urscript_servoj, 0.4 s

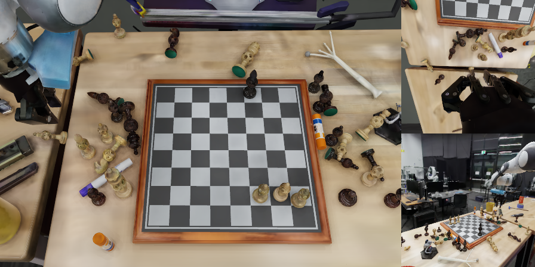R joints -26 22 -13 -97 10 118 46, 528 -385 128, 2 5 -100, 100 3 2, 31. Camera 862 -104 693, -45 0 -89, 0 100 -1
servoj([-0.4499, 0.3807, -0.2279, -1.6969, 0.1698, 2.0560, 0.7954])
rq_move(162)

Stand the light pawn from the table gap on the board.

servoj([-0.5147, 0.5236, -0.2310, -1.5606, 0.1997, 2.0339, 0.7316])
